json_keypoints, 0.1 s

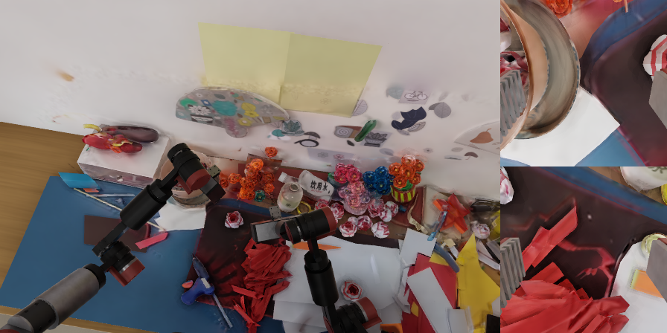R 416 -79 161, 36 9 -93, 27 -96 1, 61. L 510 113 170, 16 -15 -98, -67 -74 0, 64. Camera 33 -25 1258, 46 2 -89, 8 -100 2
{"right": {"points": [373.0, -89.7, 272.1, 405.0, -39.7, 160.2, 426.6, -117.8, 160.9]}, "left": {"points": [490.7, 130.6, 287.6, 481.7, 82.1, 170.5, 537.5, 144.3, 170.3]}}

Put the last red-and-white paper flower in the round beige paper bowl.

{"right": {"points": [359.7, -139.8, 276.6, 394.2, -89.1, 165.7, 415.2, -167.9, 166.2]}, "left": {"points": [455.1, 91.8, 280.7, 451.7, 42.5, 163.6, 500.2, 110.8, 163.4]}}
